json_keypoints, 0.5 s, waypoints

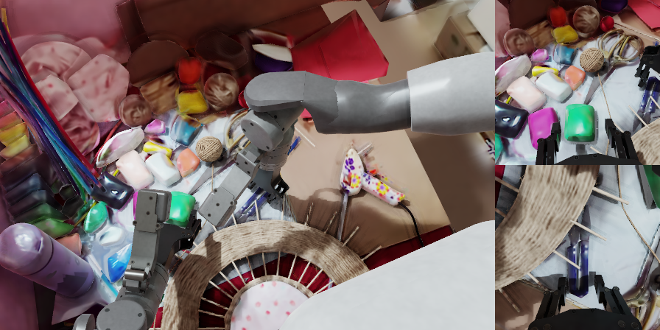R 380 -44 17, -3 6 -100, 86 50 0, 37. L 379 115 62, 71 -40 -58, -49 -87 0, 58. Camera 116 85 832, 36 -14 -92, -36 -93 0
{"right": {"points": [383.5, -51.0, 136.3, 355.1, -58.1, 16.6, 404.0, -29.5, 16.7]}, "left": {"points": [294.1, 163.7, 131.5, 360.1, 81.2, 62.5, 398.7, 149.4, 62.4]}}

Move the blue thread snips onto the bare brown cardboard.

{"right": {"points": [382.6, -51.5, 126.8, 369.7, -49.6, 7.1, 387.0, -39.5, 7.0]}, "left": {"points": [294.2, 163.6, 131.7, 360.6, 81.5, 62.7, 398.7, 149.1, 62.6]}}
